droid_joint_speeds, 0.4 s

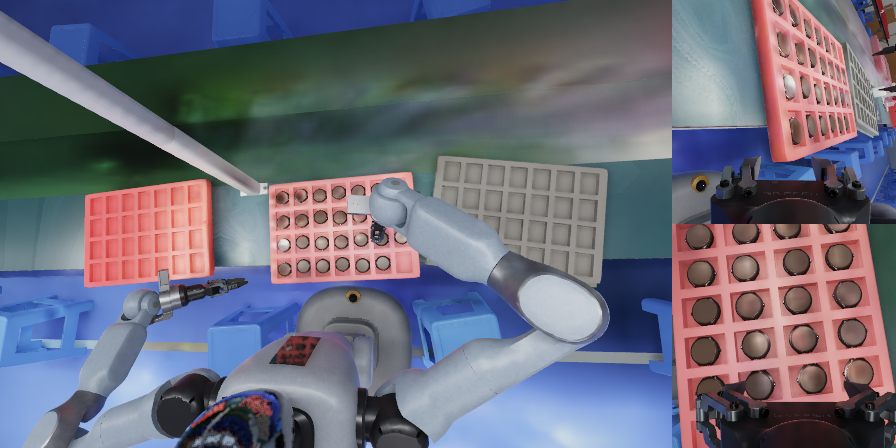R joints -123 -45 80 108 55 -41 -41, 420 -144 136, 2 17 -99, 100 -6 1, 103. L joints 140 -23 -73 -106 -84 41 49, 224 285 78, 23 -83 -51, -12 -55 83, 58. Camera 284 -203 1148, 12 17 -98, 2 -99 -17

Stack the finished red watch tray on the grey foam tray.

[-0.18, -0.90, -0.21, -0.43, 0.27, 0.05, 0.17, 0.00, 0.09, 0.72, 0.54, 0.37, -0.57, -0.32, 0.25, 0.45]
